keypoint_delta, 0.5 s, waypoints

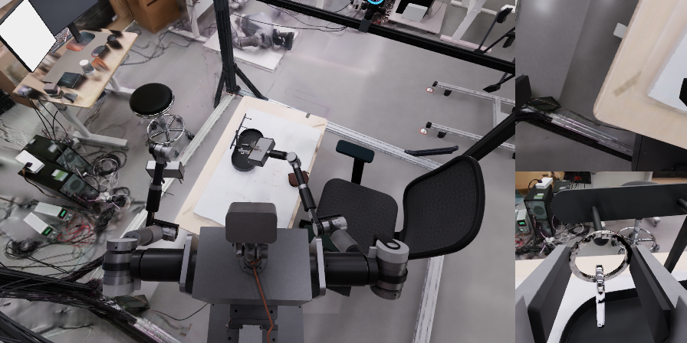R -88 1225 813, -84 35 42, 45 0 89, 29. L -434 1234 619, -2 100 -2, 100 2 -2, 82. Camera 1408, 0 88 48, 100 1 0

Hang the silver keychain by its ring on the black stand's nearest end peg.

R472503511502500504498500496 L498498502
